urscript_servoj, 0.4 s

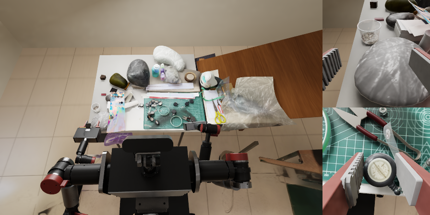R joints 104 -100 -85 -112 -6 98 -12, 385 -272 23, 46 4 -89, 8 -100 0, 30. L joints -49 -88 106 -140 27 34 -19, 388 397 82, 92 -2 -40, -2 -100 0, 70. Camera -135 -26 1236, 48 -3 -88, -3 -100 2
servoj([1.8193, -1.7424, -1.4779, -1.9608, -0.1032, 1.7158, -0.2162]) # right
rq_move(145) # right
servoj([-0.8582, -1.5321, 1.8483, -2.4350, 0.4637, 0.6013, -0.3299]) # left
rq_move(0) # left

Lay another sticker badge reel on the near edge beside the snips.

servoj([1.8145, -1.7403, -1.4799, -1.9468, -0.1021, 1.7037, -0.2139]) # right
rq_move(106) # right
